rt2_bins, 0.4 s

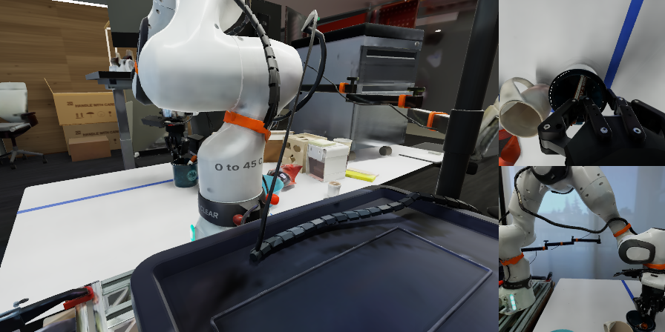R 581 -103 91, -2 1 -100, 97 23 -2, 33. Camera -372 213 376, 79 -54 -31, -56 -83 0

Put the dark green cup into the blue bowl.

0 128 128 127 128 128 128 173
